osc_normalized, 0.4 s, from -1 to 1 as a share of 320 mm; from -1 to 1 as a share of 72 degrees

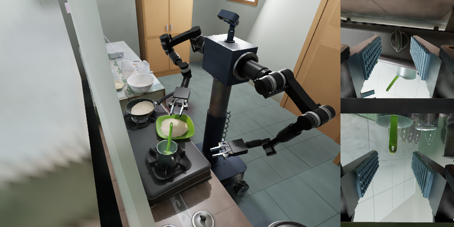R 454 203 379, 59 78 -22, -80 61 1, 44. L 243 334 96, 95 -25 -17, 23 97 -13, 39. Camera 835 1037 1057, -31 -74 -59, -92 38 0

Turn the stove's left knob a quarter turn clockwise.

[0.000, 0.000, 0.000, 0.000, 0.000, 0.000, -0.09, 0.149, -0.032, -0.015, -0.014, -0.104, 0.182, 0.04]
